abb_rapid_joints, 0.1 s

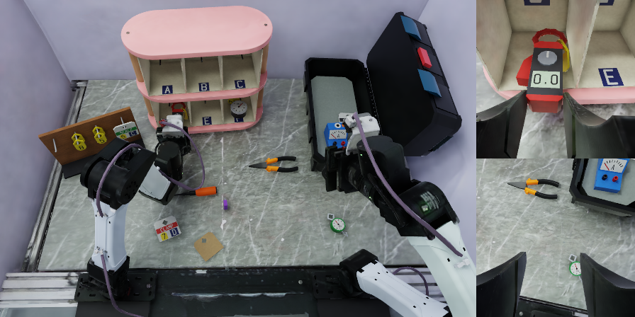R joints 28 44 65 -59 13 10, 202 -231 283, 80 16 -58, 20 -98 0, 54. L joints -26 118 38 75 -27 -2, 460 176 79, 100 4 -5, 4 -100 0, 34. Camera -185 13 961, 52 -3 -85, -2 -100 2
T_ROB_R: MoveAbsJ [27.7,44.4,65.4,-59.5,13.5,9.7], vmax, fine, tool0;
T_ROB_R: g_MoveTo 54.1;
T_ROB_L: MoveAbsJ [-25.5,118.4,37.9,74.7,-27.1,-2.1], vmax, fine, tool0;
T_ROB_L: g_MoveTo 34.3;

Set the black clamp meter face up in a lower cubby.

T_ROB_R: g_MoveTo 54.3;
T_ROB_L: MoveAbsJ [-22.2,122.5,45.8,72.2,-23.3,-0.5], vmax, fine, tool0;
T_ROB_L: g_MoveTo 0.0;
